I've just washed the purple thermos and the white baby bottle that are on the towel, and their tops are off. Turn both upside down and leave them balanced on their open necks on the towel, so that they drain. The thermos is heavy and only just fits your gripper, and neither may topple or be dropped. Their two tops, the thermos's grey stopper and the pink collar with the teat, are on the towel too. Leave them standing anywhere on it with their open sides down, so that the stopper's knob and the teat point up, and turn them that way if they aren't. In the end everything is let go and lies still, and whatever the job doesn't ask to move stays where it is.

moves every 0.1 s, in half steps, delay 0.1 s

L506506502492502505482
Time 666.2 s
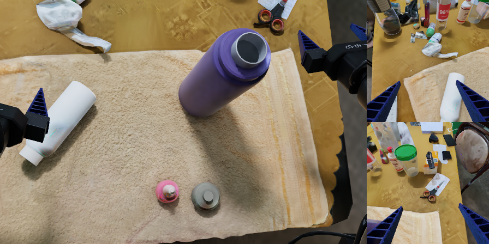C574 R601670322484557580598501519104e614668218 L468675295520560577597501474103e450646179

L510514503483504511482
L520516505479510515490
L524522503473512518500
L526524502471512520500
L528522500473512520500
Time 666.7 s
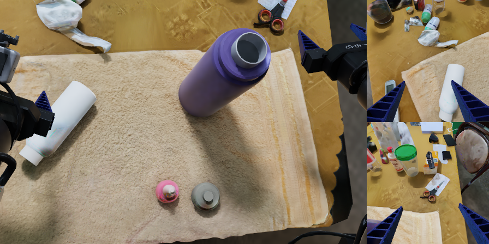C574 R601670322484557580598501519104e614668218 L471680294516576563594507468086e443644193

L530522496473512520500
L532522494471514520500
L533522492471514520500
L535522490473514520500
L535522486475514518500e502466596
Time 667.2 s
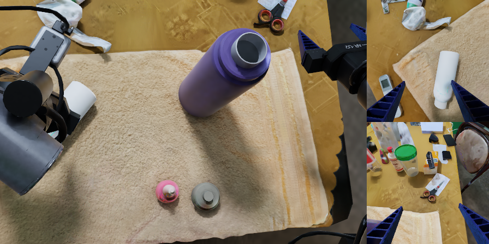C574 R601670322484557580598501519104e614668218 L479686292506592539588514455086e439640219

L533518486477512517500e503462584
L521512489481510515500
L519510491485506509500
L517508491490504507500e506478538
L515508491492504505500e500468534
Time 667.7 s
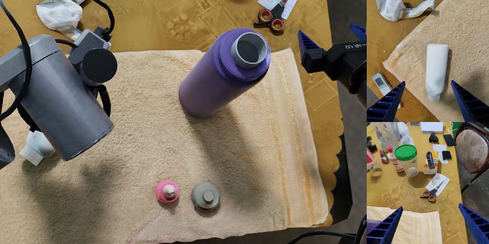C574 R601670322484557580598501519104e614668218 L486690289497597522582515446086e442636236

L508504497494504506500
L508504495494504504500
L508504495494502504500e501476524
L508506495494502504500e498468526
L504502498496502506500
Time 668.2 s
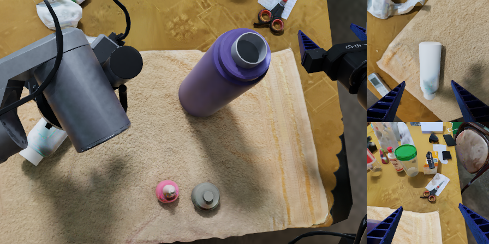C574 R601670322484557580598501519104e614668218 L489691287494598516580515442086e442630243

L504504496496502504500
L504502498e499484512
Le496482508
hold
hold
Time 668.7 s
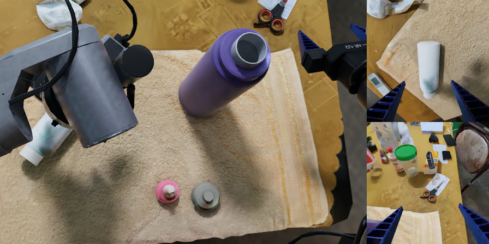C574 R601670322484557580598501519104e614668218 L489692286492599515579515441086e443627246

hold
L498520502
L498538502
L496556500500502498500e494500494
L496562502e495500492
L490558503
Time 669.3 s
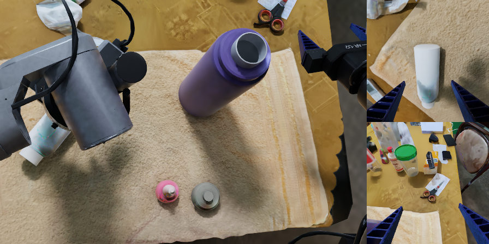C574 R601670322484557580598501519104e614668218 L489700287493599516579515441086e442628245

L496556504
L496546504
L496540502
L498528502
L498520500
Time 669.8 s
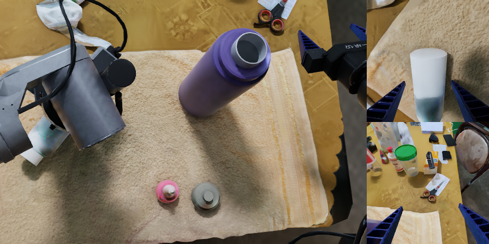C574 R601670322484557580598501519104e614668218 L488712289493599515579515441086e443632243

L500510502500500500460
L500506498500500500460
L500502498500500500460
L500502498500500500460
L500502498500500500460
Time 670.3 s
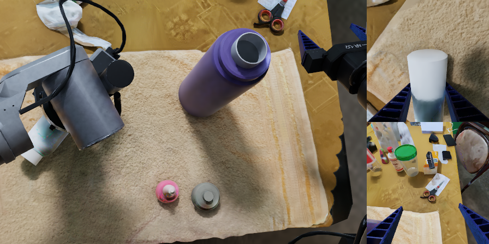C574 R601670322484557580598501519104e614668218 L488713289493599515579515441055e444632243

L500502498500500500460
L508478502504500500490
L514456507510498499490
L529446520522494497490
L538450528532490496490
